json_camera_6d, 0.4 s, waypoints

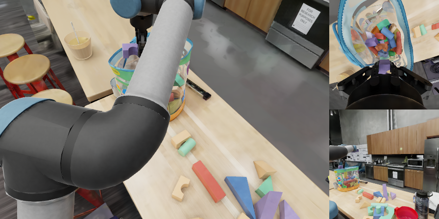R -90 -223 779, -12 57 81, 16 82 -55, 30. Camera 790, 0 -62 -78
{"arm": {"position": [-0.090, -0.223, 0.779], "rotation": [0.979, -0.062, 0.192, 0.160, 0.821, -0.547], "gripper": 0.030}}

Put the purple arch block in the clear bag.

{"arm": {"position": [-0.096, -0.216, 0.793], "rotation": [0.978, -0.063, 0.197, 0.163, 0.819, -0.551], "gripper": 0.000}}
